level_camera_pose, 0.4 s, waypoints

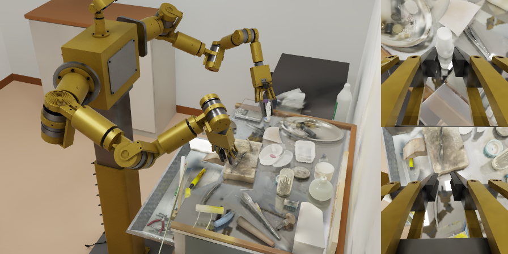R 139 1055 1327, 21 90 38, 87 0 -49, 22. L 363 1146 1788, 18 82 -55, -95 0 -31, 22. Camera 1190, 0 56 83, 100 0 0
R535764582521590538587500451022 L591786697518582445405500469022

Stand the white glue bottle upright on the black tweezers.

L589773689526582448410500455000
